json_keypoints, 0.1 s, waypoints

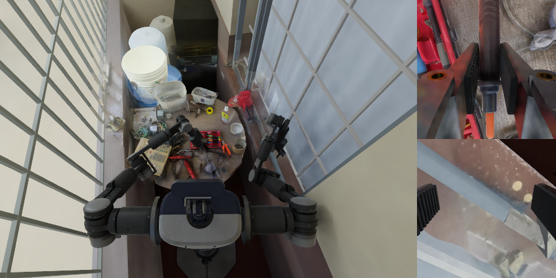R 462 -428 115, 2 -3 -100, 68 74 -1, 74. L 519 -14 58, -10 -41 -91, -97 26 -1, 16. Camera -151 -33 1369, 50 0 -87, -1 -100 -1
{"right": {"points": [460.3, -424.1, 235.4, 430.4, -462.5, 116.0, 494.0, -393.1, 114.9]}, "left": {"points": [531.1, 35.4, 166.7, 501.3, -9.4, 57.9, 536.3, -18.8, 58.3]}}

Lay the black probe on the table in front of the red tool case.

{"right": {"points": [460.1, -424.5, 235.4, 430.3, -462.9, 116.0, 493.8, -393.4, 114.9]}, "left": {"points": [532.5, 40.8, 163.5, 503.8, -3.7, 54.7, 532.9, -11.6, 54.5]}}
